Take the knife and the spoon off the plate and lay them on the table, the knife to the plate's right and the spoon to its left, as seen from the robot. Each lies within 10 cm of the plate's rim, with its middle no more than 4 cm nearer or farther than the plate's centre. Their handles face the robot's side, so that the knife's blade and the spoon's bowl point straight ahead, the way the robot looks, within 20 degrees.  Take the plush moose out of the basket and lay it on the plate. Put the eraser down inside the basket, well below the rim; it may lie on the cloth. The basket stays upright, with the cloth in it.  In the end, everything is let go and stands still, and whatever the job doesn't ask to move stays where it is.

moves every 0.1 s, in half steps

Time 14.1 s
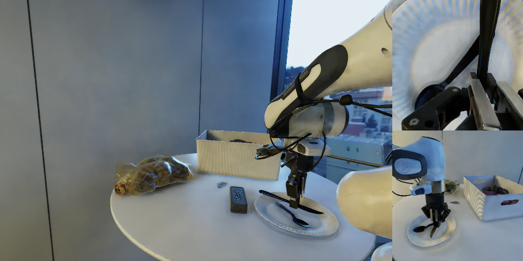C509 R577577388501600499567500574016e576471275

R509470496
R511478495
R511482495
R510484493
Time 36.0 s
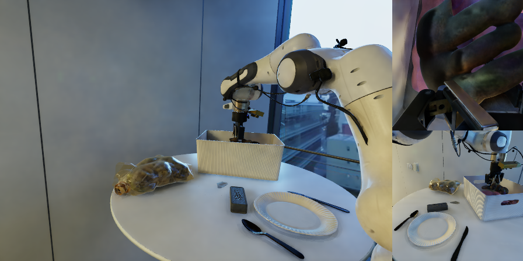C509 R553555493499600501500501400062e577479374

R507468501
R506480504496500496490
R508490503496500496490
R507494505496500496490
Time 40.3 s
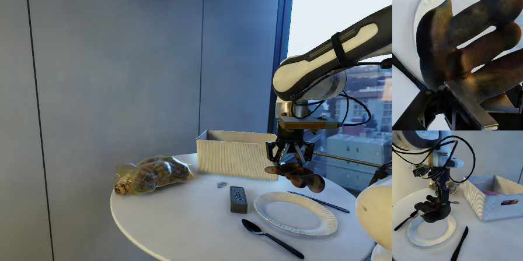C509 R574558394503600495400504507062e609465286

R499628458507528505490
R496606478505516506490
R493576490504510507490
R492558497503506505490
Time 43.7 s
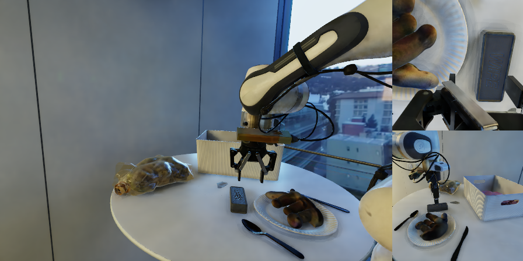C509 R542564397499600502401499515066e601460296

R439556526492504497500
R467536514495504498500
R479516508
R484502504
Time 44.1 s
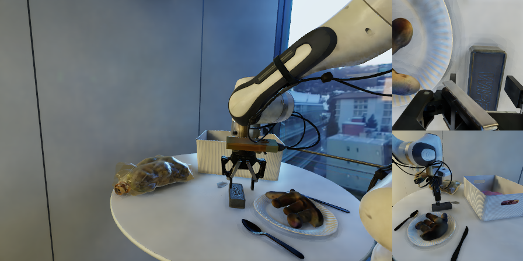C509 R538570399500600500401500514065e597457305

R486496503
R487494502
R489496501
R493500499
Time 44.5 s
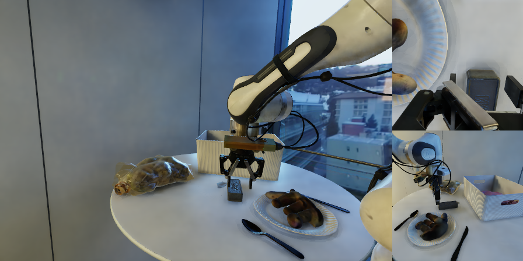C509 R537570400499600500401499516065e597457306

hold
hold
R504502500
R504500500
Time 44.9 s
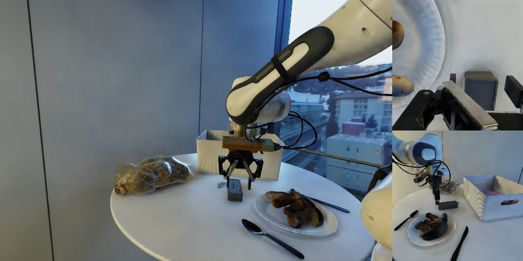C509 R536570400499600500401499517065e596457307

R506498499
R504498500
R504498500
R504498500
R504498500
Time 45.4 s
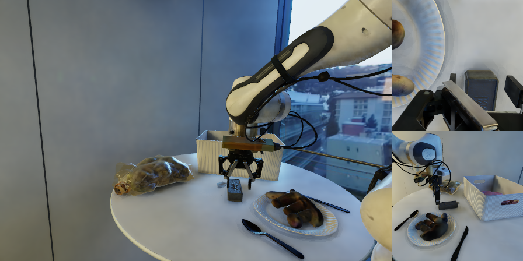C509 R536570400499600500401499517065e596457307

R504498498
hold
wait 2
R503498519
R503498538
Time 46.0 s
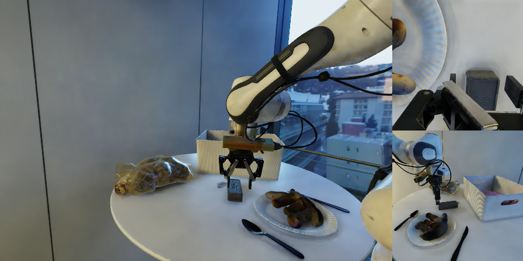C509 R537570400500600500401500516065e596457308

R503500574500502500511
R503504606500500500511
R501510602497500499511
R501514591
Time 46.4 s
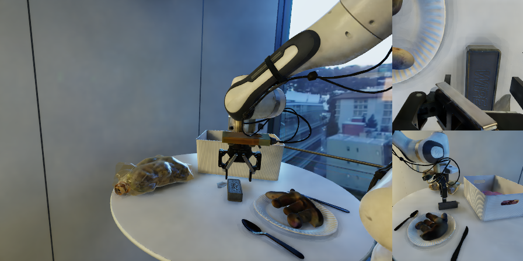C509 R538568411500600500402500518077e594456314

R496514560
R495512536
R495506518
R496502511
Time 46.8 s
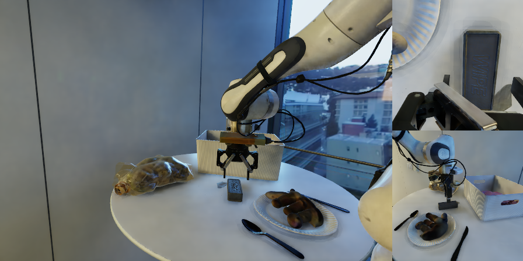C509 R537570416501600499402501518079e591456321

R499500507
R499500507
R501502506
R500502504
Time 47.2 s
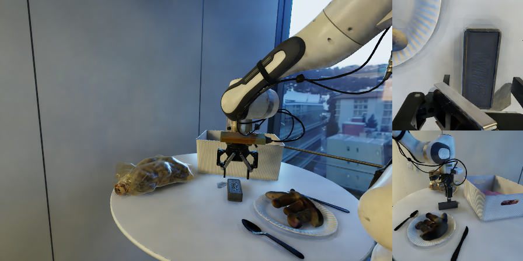C509 R538570417501600499401501517079e591456321

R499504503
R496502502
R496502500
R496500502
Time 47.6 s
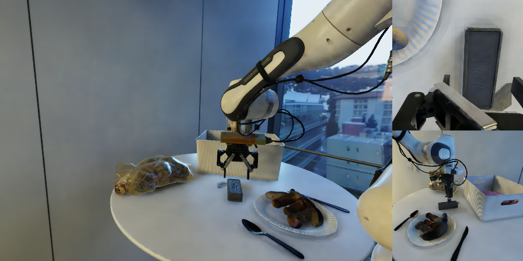C509 R538570417501600499401501516079e590456321

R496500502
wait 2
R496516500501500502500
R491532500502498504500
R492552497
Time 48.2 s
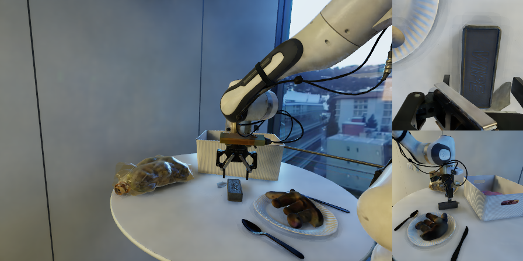C509 R537571418500600500401500516079e590456322

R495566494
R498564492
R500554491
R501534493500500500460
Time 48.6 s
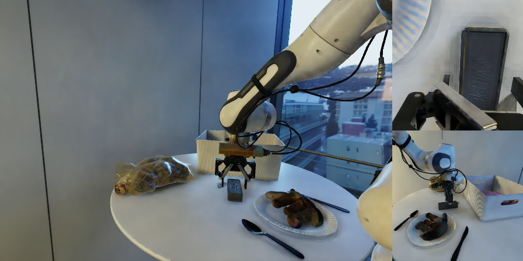C509 R536580418500600499401500516077e588457327

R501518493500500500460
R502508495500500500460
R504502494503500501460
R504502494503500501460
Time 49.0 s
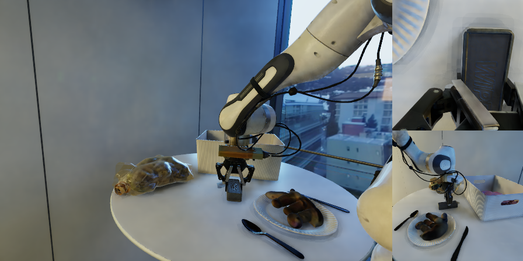C509 R536581418500600499401500516048e587457328

R504502494503500501460
R504492494502500499460
R504478494500500500460
R504462494500500500460
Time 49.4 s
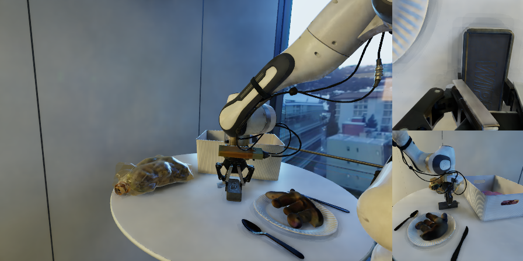C509 R536581418499600500401499516047e588457327

R505446491
R505452491
R504462489
R504474489
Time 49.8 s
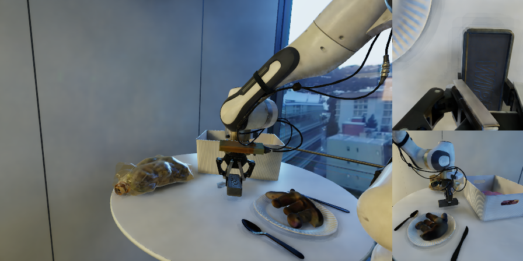C509 R536576418499600502401499516047e589456324

R504484489
R504488489
R501490493
R498490496
